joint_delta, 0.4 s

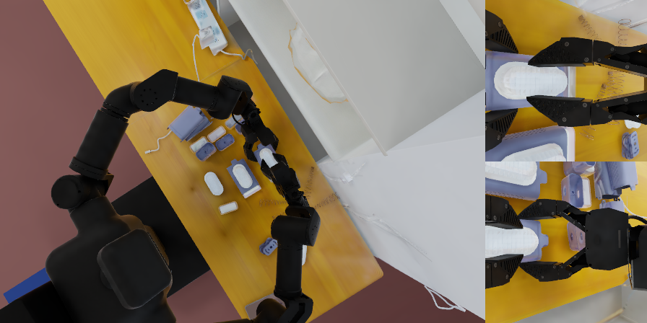R joints -64 -34 71 -91 -34 41 48, 505 30 66, 3 63 -78, 100 -3 1, 37. L joints 84 145 53 -75 62 4 -43, 506 61 22, -1 -60 -80, -100 2 0, 76. Camera 382 42 1287, 3 3 -100, 85 -53 1

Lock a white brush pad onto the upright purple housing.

R500497499496499501500519 L495502496499498501498514
